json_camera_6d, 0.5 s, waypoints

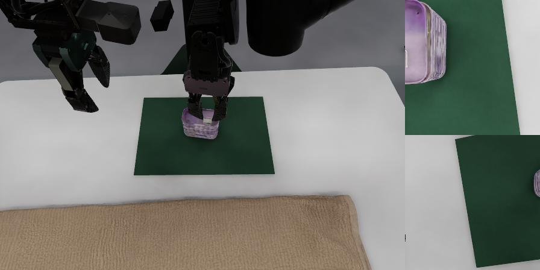R -214 -79 505, 1 48 88, -16 87 -47, 59. L 12 -40 554, 1 48 88, 99 13 -8, 22. Camera 559, -1 -47 -88
{"right": {"position": [-0.214, -0.079, 0.505], "rotation": [0.988, 0.135, -0.080, -0.157, 0.869, -0.469], "gripper": 0.059}, "left": {"position": [0.012, -0.040, 0.554], "rotation": [0.153, -0.866, 0.476, 0.988, 0.131, -0.080], "gripper": 0.022}}

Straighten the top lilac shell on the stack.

{"right": {"position": [-0.214, -0.079, 0.505], "rotation": [0.988, 0.133, -0.080, -0.156, 0.869, -0.470], "gripper": 0.060}, "left": {"position": [0.001, -0.047, 0.522], "rotation": [0.149, -0.874, 0.463, 0.989, 0.127, -0.079], "gripper": 0.062}}
